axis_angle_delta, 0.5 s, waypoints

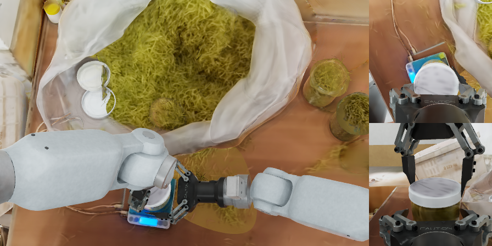R 314 80 82, -3 96 -27, 100 4 0, 101. L 316 66 130, 1 -1 -100, 93 -38 1, 87. Camera 133 -27 1250, 29 3 -96, 10 -100 0

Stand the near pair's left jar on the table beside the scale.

right position: 0.4 -6.4 0.7; rotation: 0.77 -0.55 -0.32 0.6; gripper: 10.1
left position: 0.2 3.0 2.1; rotation: -0.03 0.02 1.00 13.6; gripper: 8.0
